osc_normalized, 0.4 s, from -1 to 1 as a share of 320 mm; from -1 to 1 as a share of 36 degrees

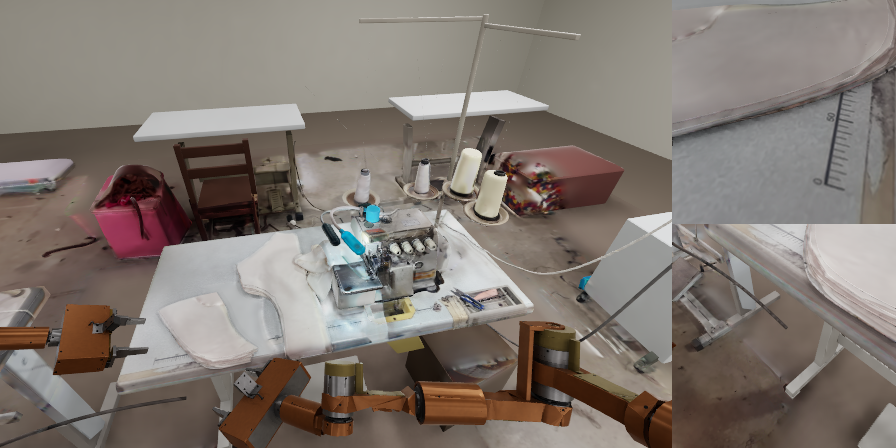R 450 208 78, 44 75 -50, 87 -50 1, 84. L 585 472 77, 41 -74 -54, -88 -48 0, 84. Base. Camera 113 0 743, 81 0 -58, 0 -100 0

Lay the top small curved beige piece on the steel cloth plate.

[0.000, 0.000, 0.000, 0.000, 0.000, 0.000, -0.99, 0.000, 0.000, 0.000, 0.000, 0.000, 0.000, -1.00, 0.061, 0.014, -0.022]
